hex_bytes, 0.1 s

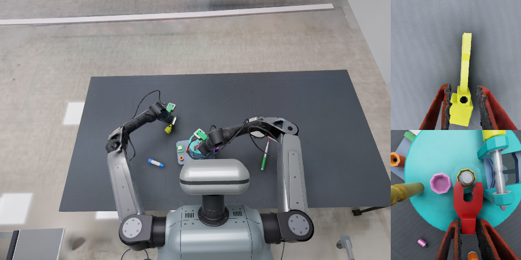R 33 1018 352, -18 97 19, 72 0 69, 11. L -175 1128 552, 10 97 22, 93 -1 -37, 24. Camera 1189, -2 92 40, 100 2 0

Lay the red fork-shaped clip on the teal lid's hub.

80E7FC804800800800FFF800800800800800800BF4
